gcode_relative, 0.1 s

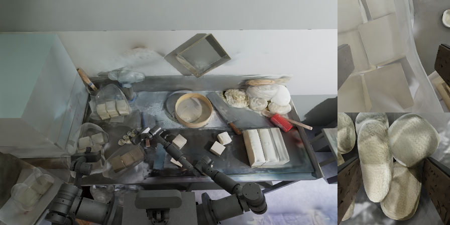R 541 196 24, 40 41 -82, 70 -72 -2, 56. L 365 454 148, 54 2 -84, 2 -100 -1, 78. Camera -99 -24 1400, 52 -2 -85, -2 -100 1

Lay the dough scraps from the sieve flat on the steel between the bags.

T1 G91 G1 X-0.8 Y1.1 Z0.4 A0.0 B0.0 C0.0 S54.0
